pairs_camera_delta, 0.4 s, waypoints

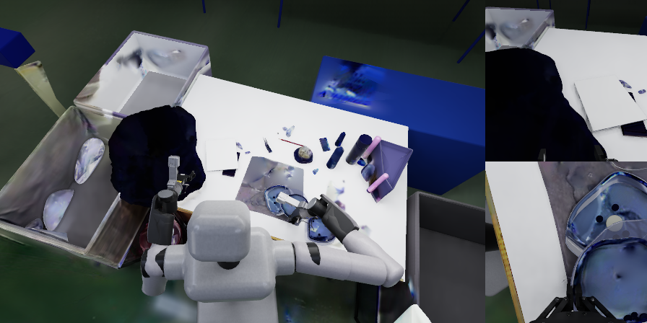R 236 278 1319, -28 35 89, 54 -72 45, 3. L -285 55 1306, 7 -40 91, 100 8 -4, 70. Camera 1335, 0 -50 -87

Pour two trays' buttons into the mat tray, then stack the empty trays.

R: position x=-49 y=-23 z=+10 rotation rx=+1.7 ry=+0.6 rz=+2.9 grip=-3
